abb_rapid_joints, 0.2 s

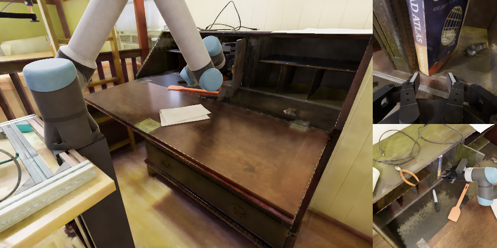R joints -209 -52 113 -194 -52 -34, 713 -73 37, 77 27 -58, 34 -94 0, 44. Camera -102 -600 272, 63 61 -48, 69 -72 -1
MoveAbsJ [-209.3,-51.5,113.0,-194.3,-52.0,-33.5], vmax, fine, tool0;
g_MoveTo 44.0;

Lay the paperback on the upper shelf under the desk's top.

MoveAbsJ [-207.9,-50.0,111.3,-194.9,-53.1,-32.1], vmax, fine, tool0;
